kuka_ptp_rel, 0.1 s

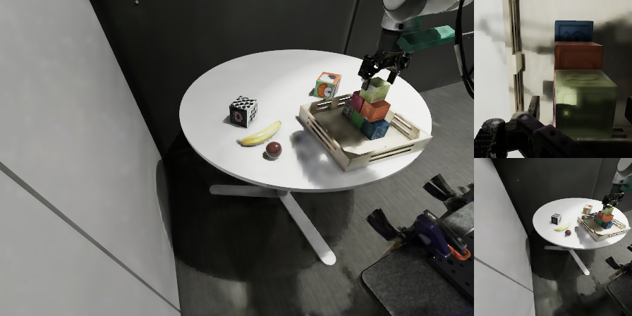R joints -3 18 -8 -122 4 139 -3, 557 -115 154, -1 0 -100, 17 98 -1, 85. Camera 146 532 534, 65 -26 -71, -43 -90 -7

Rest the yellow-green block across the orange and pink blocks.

PTP_REL {A1 0.08, A2 -2.39, A3 -0.24, A4 -0.31, A5 -0.49, A6 -2.07, A7 0.22}
GRIP(85.7)
